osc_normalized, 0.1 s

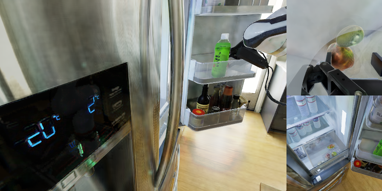R 442 -521 366, 61 -37 -70, 78 44 44, 70. Camera 321 450 581, 52 -74 -42, -82 -57 -3

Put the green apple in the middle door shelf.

[-0.003, 0.000, 0.001, 0.000, 0.000, 0.000, -0.58]
